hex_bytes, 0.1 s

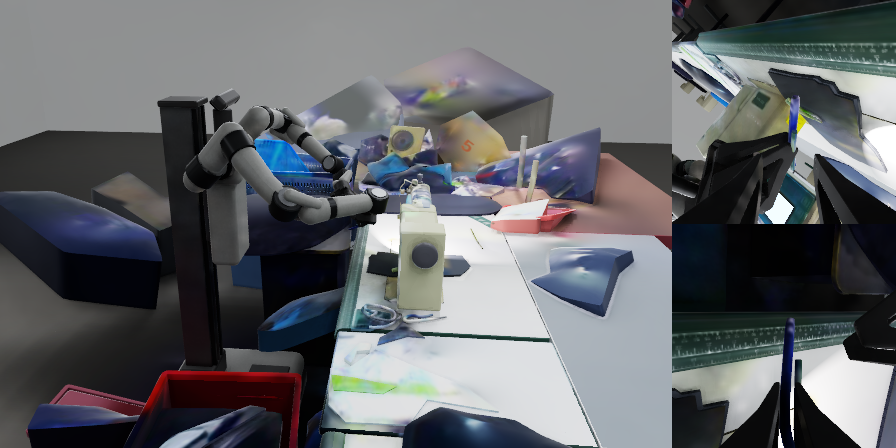R 85 682 1871, -17 80 58, 2 -58 81, 9. L 53 668 1925, 25 53 -81, 59 58 56, 32. Camera 788, 0 34 94, 100 0 0

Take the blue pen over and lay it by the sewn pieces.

7F88008018078067F6FFF8008008007FE7FB805A4F
